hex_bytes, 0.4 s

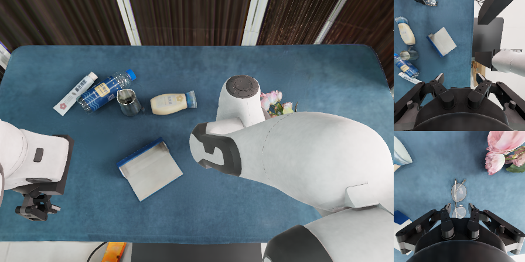R 98 821 318, 0 100 0, 97 -1 -23, 47. L -278 561 123, 2 100 -1, -1 -1 -100, 85. Camera 864, 0 92 40, 100 0 0

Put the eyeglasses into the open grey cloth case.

804800881800800800712800800800800800800000
